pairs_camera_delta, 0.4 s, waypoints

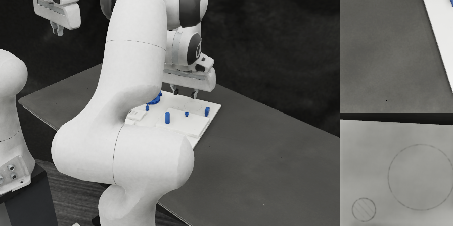R 51 -66 1439, -1 82 57, 93 21 -30, 50. L -355 -260 1353, -4 84 54, 73 39 -56, 0. Camera 840, 0 -82 -57

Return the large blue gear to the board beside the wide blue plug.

R: position x=-135 y=-32 z=+25 rotation rx=+0.1 ry=+3.0 rz=+1.3 grip=+1 | L: position x=+0 y=+0 z=+0
